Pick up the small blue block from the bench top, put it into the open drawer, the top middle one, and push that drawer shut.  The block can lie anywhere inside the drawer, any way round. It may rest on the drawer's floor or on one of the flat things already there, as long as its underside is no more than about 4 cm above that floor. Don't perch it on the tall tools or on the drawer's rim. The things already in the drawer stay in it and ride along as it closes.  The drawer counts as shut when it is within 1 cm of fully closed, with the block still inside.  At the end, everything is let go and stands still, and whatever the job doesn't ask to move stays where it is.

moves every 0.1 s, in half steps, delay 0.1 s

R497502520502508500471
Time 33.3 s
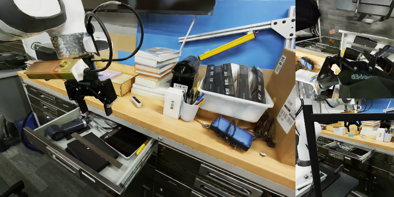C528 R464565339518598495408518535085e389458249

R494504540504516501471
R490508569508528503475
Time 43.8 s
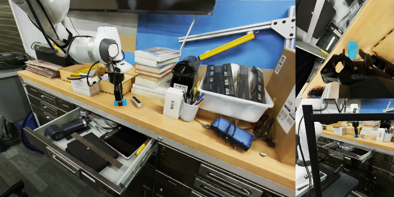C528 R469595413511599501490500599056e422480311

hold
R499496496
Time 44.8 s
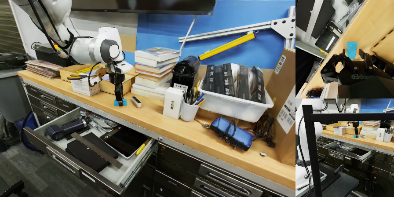C528 R469596414511599501489500599056e422480312

R499496496
R499496496
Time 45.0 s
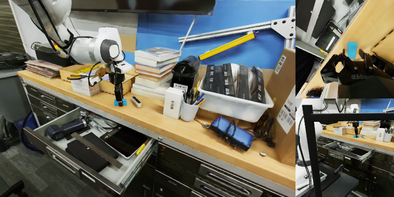C528 R469596414511599501489501599056e422480312

R499496496
hold
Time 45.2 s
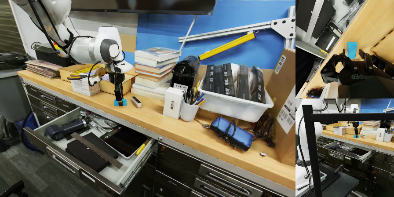C528 R469595414511599501489501599056e422480312

hold
hold
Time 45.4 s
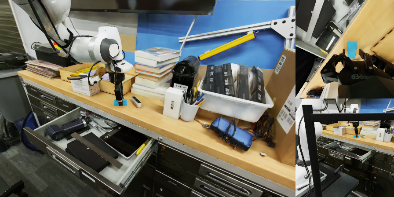C528 R469595414511599501489501599056e422480311

R498502498
R498502498
R498502498500500500460
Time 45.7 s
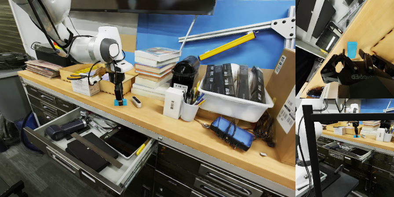C528 R469595413511599501489501599056e422480311

R498502498500500500460
R498502498500500500460
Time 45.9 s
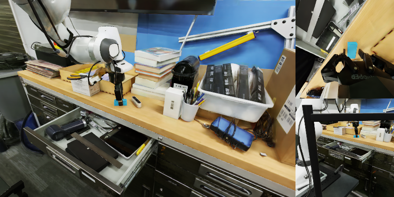C528 R469595413511599500489501599043e422480311

R500500500502500500460
R500498500502500500468
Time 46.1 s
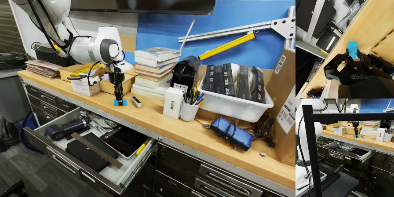C528 R469595413511599500489501599032e422480311

R500500502502500500468
R500500502502500500468
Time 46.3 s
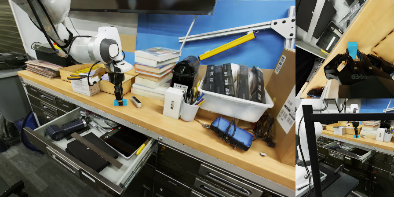C528 R469595413511599500489501599032e422480311

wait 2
R501500504
R501500504
R501500504
hold
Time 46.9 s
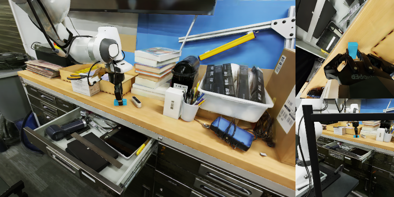C528 R469595413511599501489501599032e422480311

hold
hold
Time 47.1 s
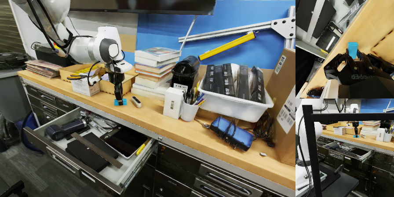C528 R469595413511599501489500599032e422480311

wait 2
R499484490500492500490
R499466480500482500490
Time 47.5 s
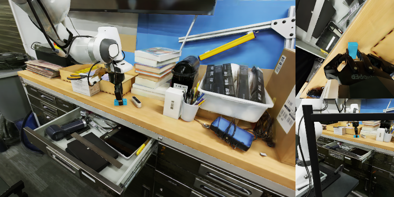C528 R469595413511599501489500599032e422479311

R494452459500468500490
R490444440500458500490
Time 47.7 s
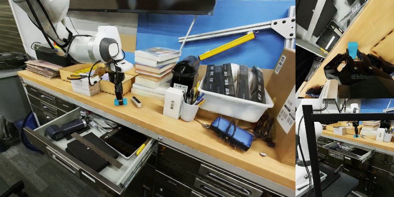C528 R469593412511599501483501599032e421477309

R483452421500452502490
R479464408500448502490
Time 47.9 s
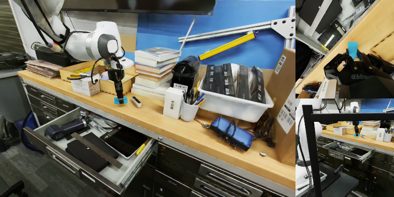C528 R469589407511599503472501596032e420474305

R475482402500446502490
R474496399500446502490
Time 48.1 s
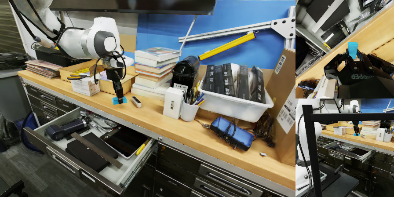C528 R469587401511599504459501591032e419470299

R475510406500446502490
R476518412502446502490
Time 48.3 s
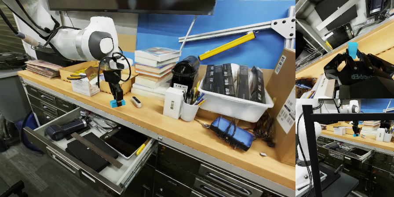C528 R468588394510599505447501585032e417467295

R478534426502444502490
R482550439502444500490
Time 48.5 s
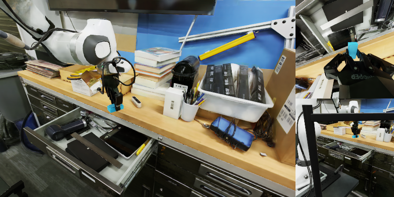C528 R466590387508599506436501577032e416465291

R487568462502450500490
R490580482502456500490
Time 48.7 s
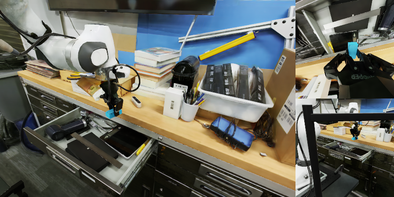C528 R466595383508599507427501568032e416465290

R494574501502464502490
R498584514502470502490
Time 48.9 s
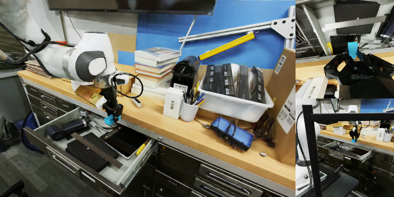C528 R465600380507599508421501561032e417466291

R503590523502474502490
R505580525500480502490
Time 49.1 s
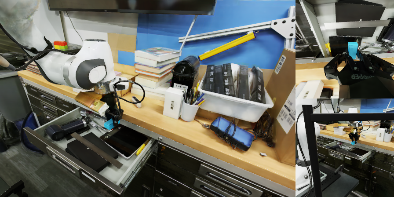C528 R464606380506599508417500556032e420467293

R507578523500484500490
R511570526500488500490
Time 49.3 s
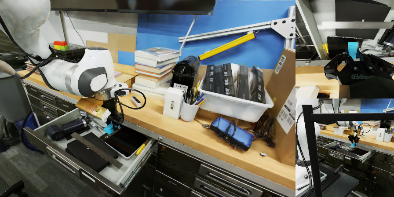C528 R463612380505600508415500553032e422470296

R514562526500492498490
R518552527500494498490
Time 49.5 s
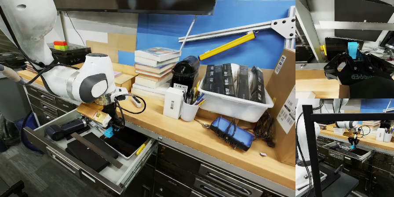C528 R463616380504600509414499552032e424471298

R518544527
R518538529
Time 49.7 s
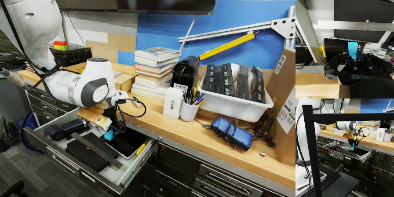C528 R463619380504600509414499551032e425473300

R516534531
R514530530
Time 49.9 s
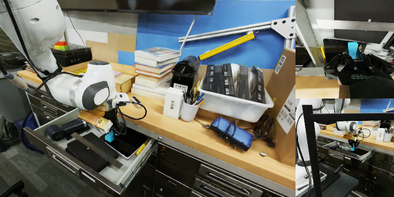C528 R464621380504600509414499551032e426474301

R514530528
R512530528
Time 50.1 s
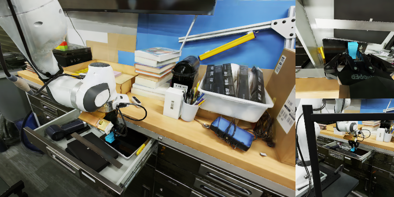C528 R464623380504600509414499551032e427475302

R512530528
R512526528
